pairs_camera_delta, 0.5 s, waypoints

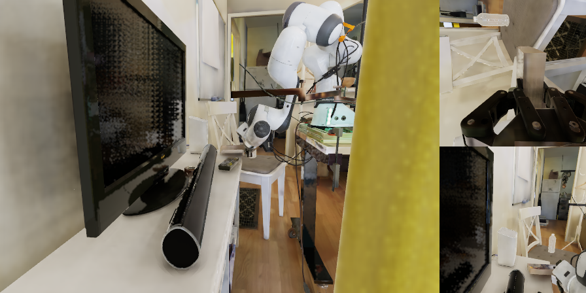R 143 7 1274, -8 23 97, 4 97 -23, 29. Camera 319, 0 -98 -21

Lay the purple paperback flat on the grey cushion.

position x=+20 y=-168 z=+34 rotation rx=-1.0 ry=+2.2 rz=+0.2 grip=-29
